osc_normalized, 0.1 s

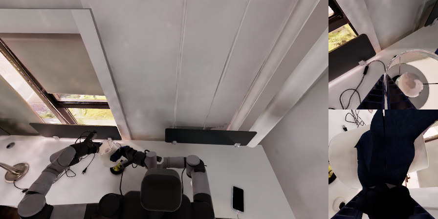R 399 298 301, 32 90 -31, 40 16 90, 54. L 422 437 365, 69 -30 -66, -48 -87 -11, 6. Camera -79 -41 1293, 68 3 -73, 5 -100 0

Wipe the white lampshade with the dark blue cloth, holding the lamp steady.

[0.005, -0.006, -0.023, -0.001, 0.003, -0.002, 0.70, 0.000, -0.004, 0.000, 0.000, 0.000, 0.000, 1.00]
